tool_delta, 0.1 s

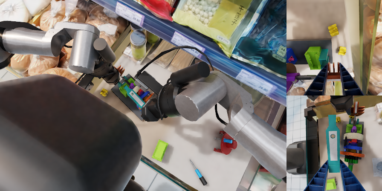R 7 702 201, -47 87 14, 59 19 79, 24. L -118 791 357, 12 99 12, -70 0 71, 24. Camera 886, 0 94 33, 100 0 0

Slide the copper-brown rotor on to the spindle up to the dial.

R500505498502500487476 L499501500500500500476
